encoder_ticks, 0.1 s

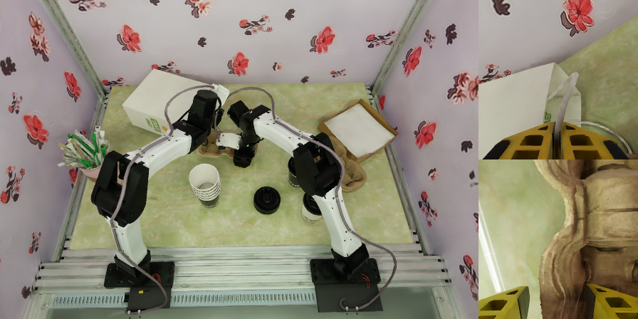R joints 35 134 112 -60 -9 -45, 385 -2 43, 2 22 -97, 99 -16 -2, 40. L joints -30 106 77 1 -22 19, 504 100 201, 89 -6 -45, -28 -84 -46, 3. Camera -168 8 965, 51 0 -86, -2 -100 0
2448,3574,3327,1367,1940,1538,40,1711,3254,2923,2059,1794,2263,3

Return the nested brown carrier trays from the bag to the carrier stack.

2448,3574,3327,1367,1940,1538,32,1711,3254,2923,2059,1794,2263,0
